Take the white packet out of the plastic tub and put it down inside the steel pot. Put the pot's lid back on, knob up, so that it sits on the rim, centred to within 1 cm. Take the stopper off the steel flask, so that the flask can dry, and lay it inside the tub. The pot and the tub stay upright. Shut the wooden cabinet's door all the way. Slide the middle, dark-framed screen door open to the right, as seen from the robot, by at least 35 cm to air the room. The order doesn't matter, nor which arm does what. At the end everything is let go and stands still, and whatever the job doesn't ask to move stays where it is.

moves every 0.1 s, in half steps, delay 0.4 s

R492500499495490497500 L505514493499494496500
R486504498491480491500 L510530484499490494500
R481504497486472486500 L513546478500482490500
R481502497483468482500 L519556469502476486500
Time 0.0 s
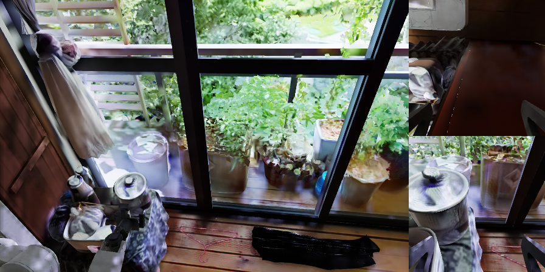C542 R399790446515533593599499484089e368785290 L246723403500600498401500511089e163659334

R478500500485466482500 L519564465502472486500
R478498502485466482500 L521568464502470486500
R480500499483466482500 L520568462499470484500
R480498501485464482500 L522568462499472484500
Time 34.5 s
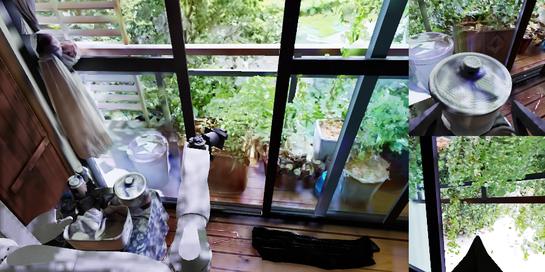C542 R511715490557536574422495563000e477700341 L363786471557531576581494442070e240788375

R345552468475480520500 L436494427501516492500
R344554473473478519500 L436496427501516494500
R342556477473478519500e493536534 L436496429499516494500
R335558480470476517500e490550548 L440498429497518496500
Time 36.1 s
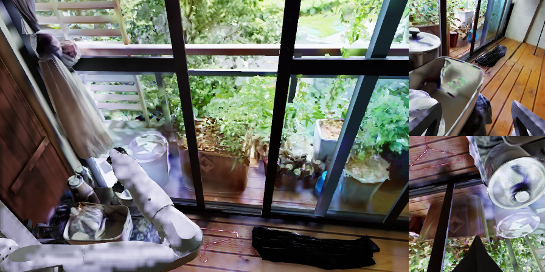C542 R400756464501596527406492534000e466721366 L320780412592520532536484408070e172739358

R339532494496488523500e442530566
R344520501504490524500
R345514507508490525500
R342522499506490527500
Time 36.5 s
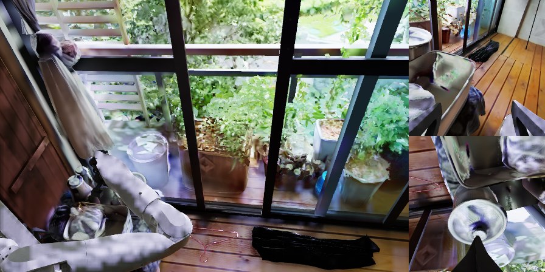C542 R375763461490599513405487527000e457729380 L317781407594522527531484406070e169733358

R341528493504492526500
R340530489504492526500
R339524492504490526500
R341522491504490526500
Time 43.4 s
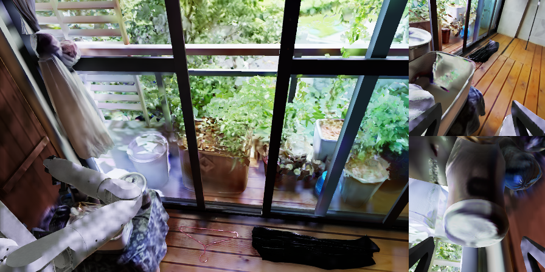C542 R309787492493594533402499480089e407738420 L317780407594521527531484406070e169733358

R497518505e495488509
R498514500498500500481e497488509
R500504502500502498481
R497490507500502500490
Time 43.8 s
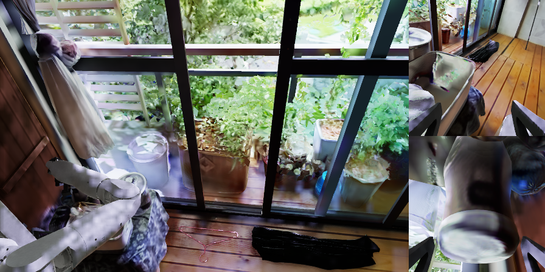C542 R309791495493594534402500480089e405738420 L317780407594521527531484406070e169733358

R497492505500500502490
R499494504500500502490
R499494504
R498494502
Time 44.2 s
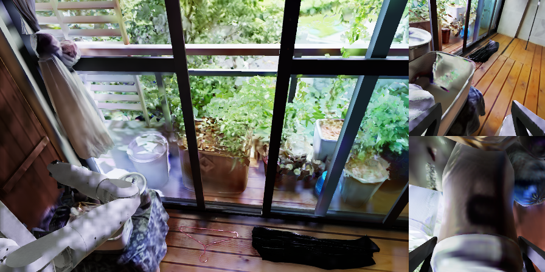C542 R309795494494594533402501480080e405738420 L317780407594521527531484406070e169733358

R500496502
hold
hold
hold
hold
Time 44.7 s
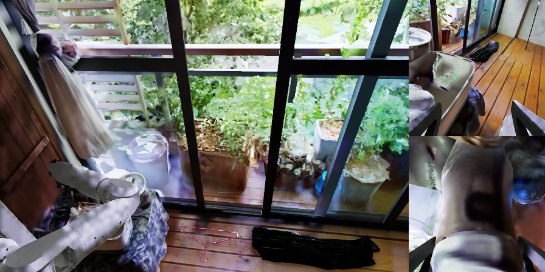C542 R309795494494594533402500480080e405737421 L317780407594521527531484406070e169733358

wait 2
R500490500
R498478500
R502462498
R503452493
R516456471
R531468452e549478490
R551486425498504498490e569488475
R567496414498508498490
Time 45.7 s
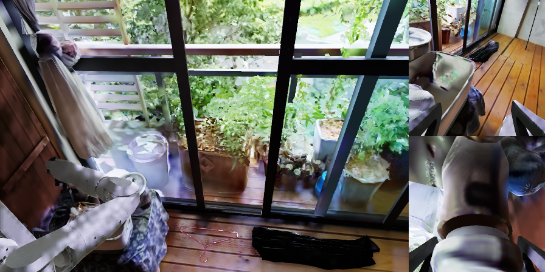C542 R308789494493594533402499480080e406736421 L317780407594521527531484406070e169733358

R581514412492518499490
R594530414486528500490
R603542425480538501490
R613546435478544502490
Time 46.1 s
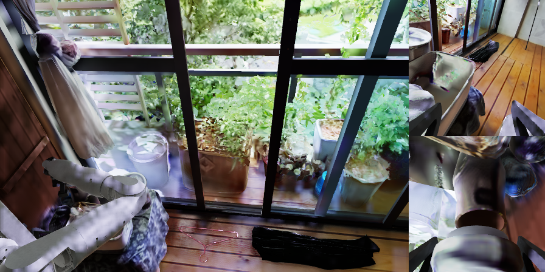C542 R313781484493594533402499481080e415732419 L317780407594521527531484406070e169733358

R614546439478546502490
R613548437478546502490
R607548436478544502490
R602546439480542501490e564490435
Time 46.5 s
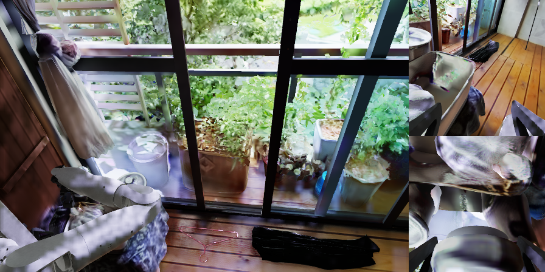C542 R330785469498597525400497503080e429734408 L317780407594521527531484406070e169733358

R579536453484534501490e551484451
R563528464488524500490
R534512482494512499490
R510506488
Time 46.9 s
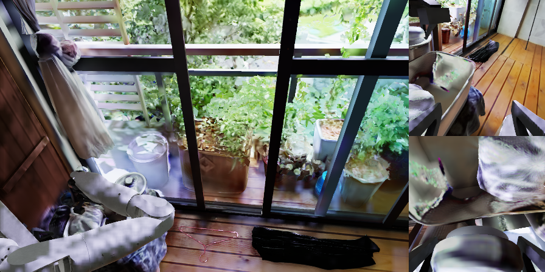C542 R349791460501599513405497531080e441736397 L317780407594521527531484406070e169733358

R498506490
R496506490
R499506492
R497506492
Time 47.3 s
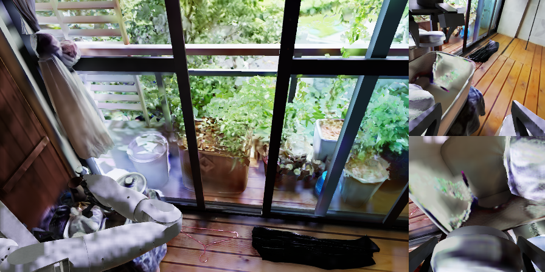C542 R362796454502600505412499548080e449734389 L317780407594521527531484406070e169733358

R499504494
hold
hold
hold
hold
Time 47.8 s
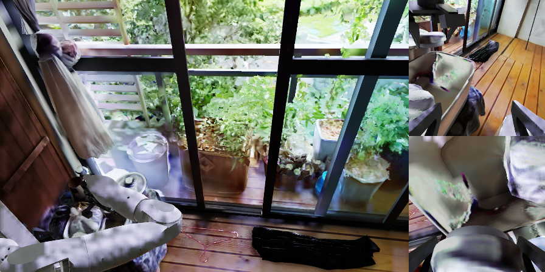C542 R362796453502600505412499548080e449734389 L317780407594521527531484406070e169733358

R496520499
R493540497
R489570496
R491588493
R493592495
R495590497
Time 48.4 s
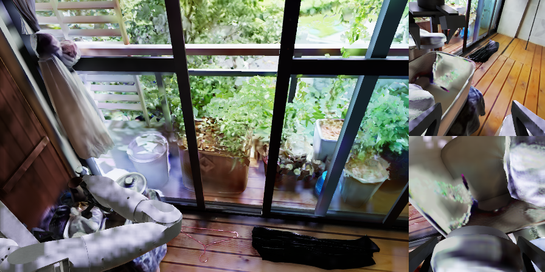C542 R361798453502600504412499548080e448735389 L317780407594521527531484406070e169733358

R498586500
R500584502
R500584500
R502586500
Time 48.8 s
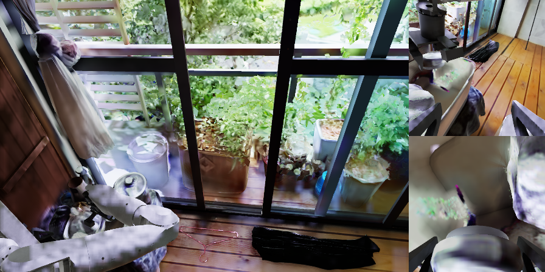C542 R359815451502600504412499548080e445741388 L317780407594521527531484406070e169733358

R502580498
R502574498
R500558500
R500546502
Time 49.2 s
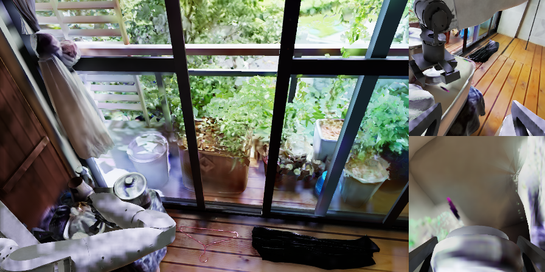C542 R359829452502600504413499549080e442746387 L317780407594521527531484406070e169733358

R500532502e486522490
R498522502e488520490
R500514498500500500514
R500506500500500500510
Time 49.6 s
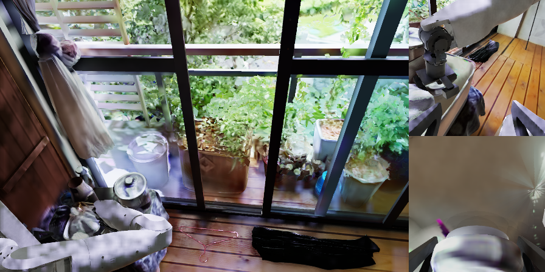C542 R359845451502600504413500549080e437752386 L317780407594521527531484406070e169733358

R502502502500500500508
R503500504
R503500504
R503500504
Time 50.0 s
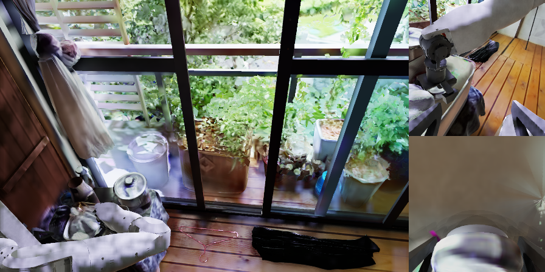C542 R359849451502600504413500549085e435754385 L317780407594521527531484406070e169733358

R503500504
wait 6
R500490502
R501478504
R505456505
R502438502
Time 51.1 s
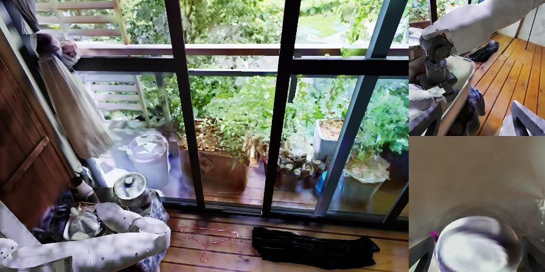C542 R359849451502600504413500549089e436754385 L317780407594521527531484406070e169733358

R508412509
R510394511
R507382505
R509376503
R524382498e537460490
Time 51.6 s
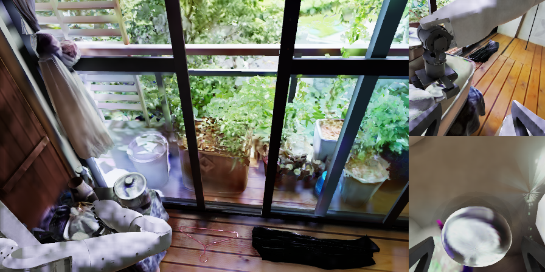C542 R358840451502600503412500548089e438752385 L317780407594521527531484406070e169733358

R538388496e544458483
R557406487
R568418481
R562438484
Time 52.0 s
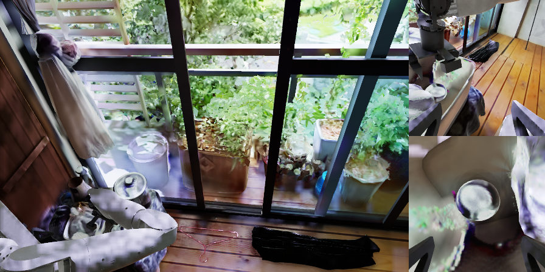C542 R359821451502600503412500548089e443745386 L317780407594521527531484406070e169733358

R551452490
R527476494
R509492494e510484498
R499498496e505490503
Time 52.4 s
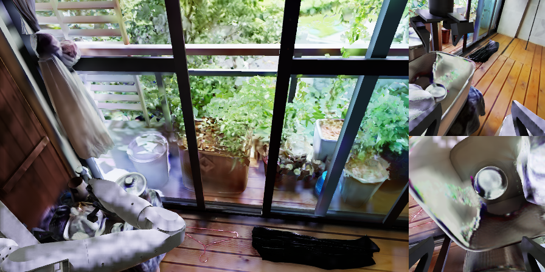C542 R368799450501600504412499548089e452736382 L317780407594521527531484406070e169733358

hold
hold
R499500496
hold
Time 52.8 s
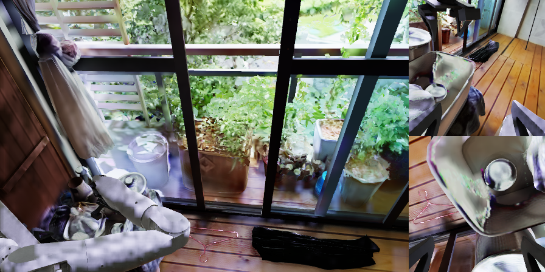C542 R374795449502600504413500548089e456732379 L317780407594521527531484406070e169733358

hold
hold
hold
hold
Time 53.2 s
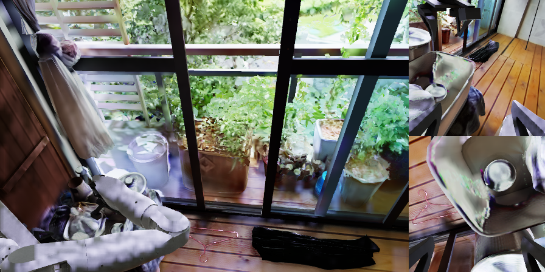C542 R373794449502600504412500548089e456731379 L317780407594521527531484406070e169733358

hold
hold
hold
hold
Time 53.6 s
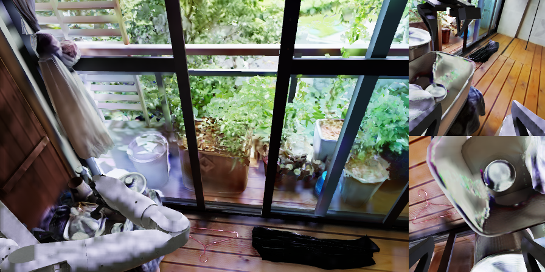C542 R373794449502600504412500548089e456731379 L317780407594521527531484406070e169733358

hold
hold
hold
hold
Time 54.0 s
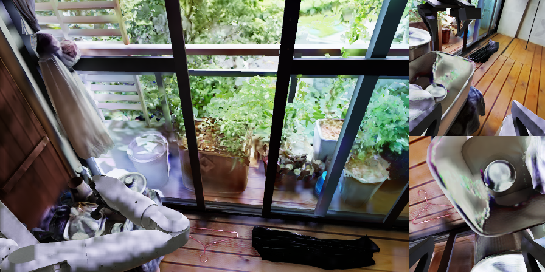C542 R373794449502600504412500548089e456731379 L317780407594521527531484406070e169733358

done
